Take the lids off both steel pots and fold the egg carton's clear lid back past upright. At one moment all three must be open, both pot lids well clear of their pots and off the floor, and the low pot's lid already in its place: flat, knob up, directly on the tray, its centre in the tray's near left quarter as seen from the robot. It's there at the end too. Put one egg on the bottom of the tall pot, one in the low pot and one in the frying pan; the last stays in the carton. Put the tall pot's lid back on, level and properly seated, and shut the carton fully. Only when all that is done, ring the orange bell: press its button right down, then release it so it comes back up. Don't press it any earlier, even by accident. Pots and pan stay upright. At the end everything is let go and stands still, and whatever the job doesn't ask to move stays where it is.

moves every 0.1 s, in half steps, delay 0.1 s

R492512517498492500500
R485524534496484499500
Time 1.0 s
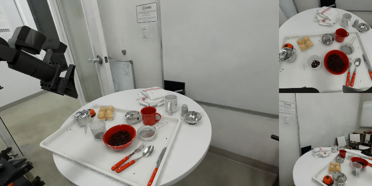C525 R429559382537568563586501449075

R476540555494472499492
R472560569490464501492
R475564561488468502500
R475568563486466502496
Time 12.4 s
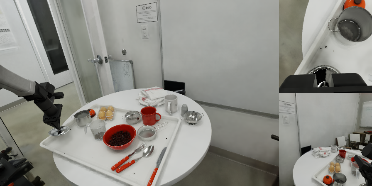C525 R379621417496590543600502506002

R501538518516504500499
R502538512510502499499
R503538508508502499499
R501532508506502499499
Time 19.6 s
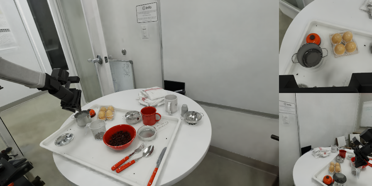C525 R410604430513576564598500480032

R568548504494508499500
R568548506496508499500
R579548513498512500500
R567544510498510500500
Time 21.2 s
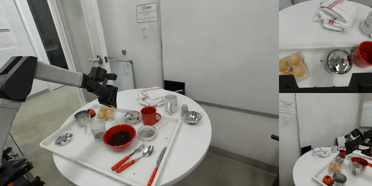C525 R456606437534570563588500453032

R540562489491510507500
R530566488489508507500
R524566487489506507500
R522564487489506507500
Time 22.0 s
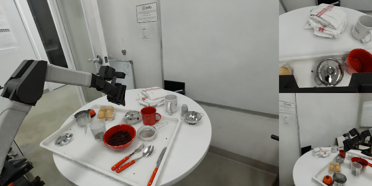C525 R466606439538567563585501448032

R510568483487506508500
R506568483487504508500
R503566482487504508500
R501564482487504506500
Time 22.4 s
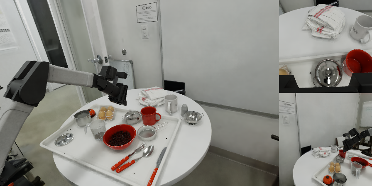C525 R467607439538568563585501447032

R501564482487504506500
R501564482487502506500
R503558482489502507500
R502540484491502505500
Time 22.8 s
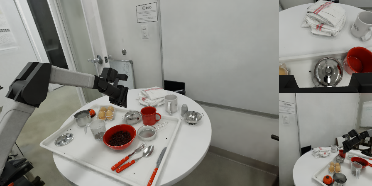C525 R467613438537571560585502447032

R503516490
R502496498
R501492504
R499492504
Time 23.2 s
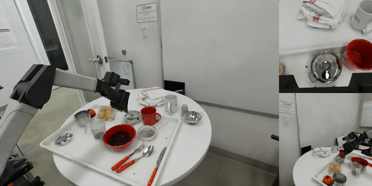C525 R467616436536573558584501446032

R499492504
R499492504
R499492504
R499492504
R499492504
R499494504
R499494504
R499494504
R501494504
R502494502
R502494502
R502494502
R502494502
R502494502
R518502519505502497500
R531512535507502495500
R543520551509502493500
R545540553507502495500
R537560538
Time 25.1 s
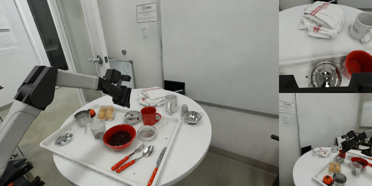C525 R473612445540566563584501446032

R520562515495502503500
R512564502493502505500
R509564493491502507500
R510564497491502507500
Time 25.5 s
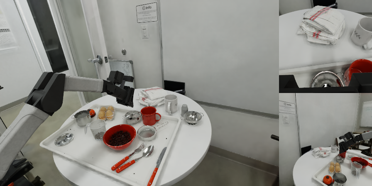C525 R475615449541564565584501446032

R509566495491502507500
R504568486489502509500
R499568480487502508500
R499566480487502508500
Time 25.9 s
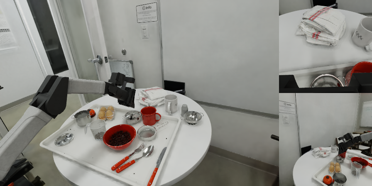C525 R476618450541564565584501446032

R497566477486502510500
R499564478487502508500
R499560480487502508500
R499554480489502509500
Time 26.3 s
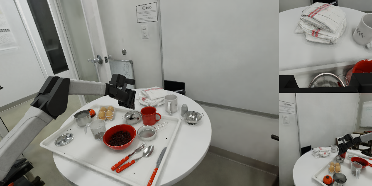C525 R476620450541565564584501446032

R499552480489502509500
R499550480489502509500
R499550480489502509500
R497548479489502509500
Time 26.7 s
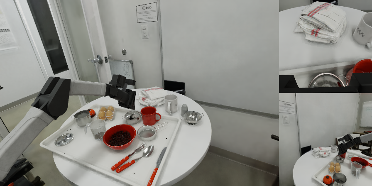C525 R477622450541566563584501445032

R495536481491500507500
R495518489495500503500
hold
R497494504
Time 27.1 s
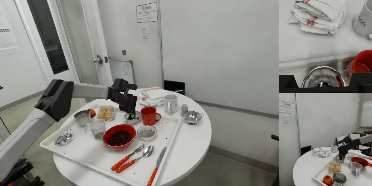C525 R476628447539570560583501445032

R497494504
R497494504
R497494504
R497494504
R497494504
R497494504
R497494504
R498496502
R498496500
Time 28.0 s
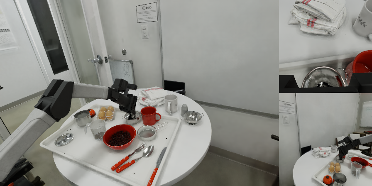C525 R477628447539569560583501445032

R498496500
R498496498
R498496498
R498496498
R498496500
R498496498
R498496498498500502468
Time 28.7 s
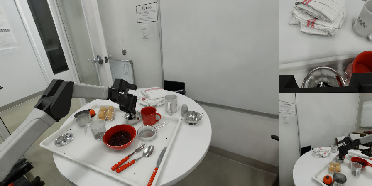C525 R477628447540569561583501445032

R498496498498500502468
R498498498498500502482
R498498498498500502488
R498498498498500502488
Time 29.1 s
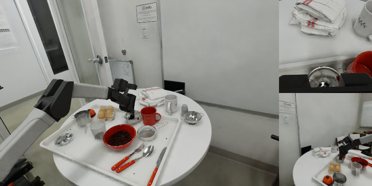C525 R476627447539569561583501445013

R498498498498500502488
hold
hold
hold
hold
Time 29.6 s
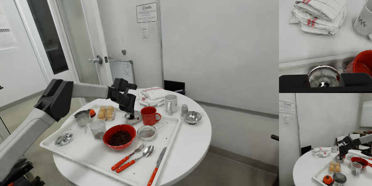C525 R476627447539570560583501445013

hold
R501500504
R501500504
R503500505
R503498505
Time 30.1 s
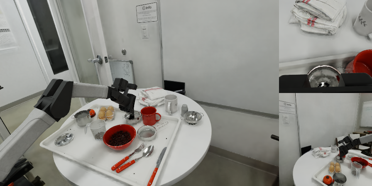C525 R476627447538571559583501445013

R503500505
R503500505
R503500505
R503500505
R503500505
R503500505
R503500505
R503500505
R503500505
R503500505
R503500505
R501500504
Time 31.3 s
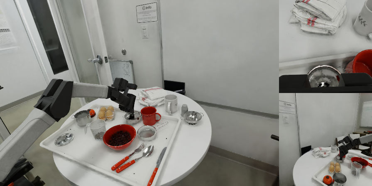C525 R476627447538571559583501445013

hold
hold
hold
R500504498
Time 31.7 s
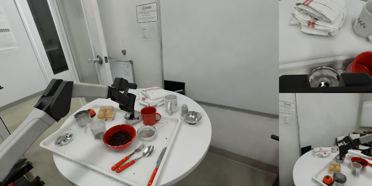C525 R476626447539570560583501445013

R498504498
R498504498
R502480502502500498490
R505454507507500495490
R507422511509500493490
R508390513511500491490
R500350512511498491490
R501354510511498493490
R495326509511498493490
R495354505509498493490
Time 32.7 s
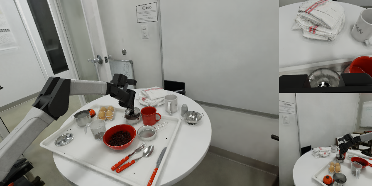C525 R477618448540568562583501445013

R477382489
R459410474500494500490
R441438461495492503490
R433452460496490501490
